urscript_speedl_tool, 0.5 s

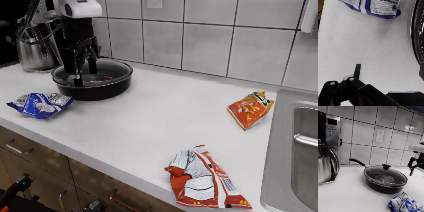R -200 220 566, -1 100 2, 15 -2 99, 87. Camera 323, 0 47 88, 100 1 0

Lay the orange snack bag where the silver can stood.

speedl(in_tool([-0.273, 0.010, -0.005, 0.00, 0.01, -0.18]), a=5)
rq_move(0)
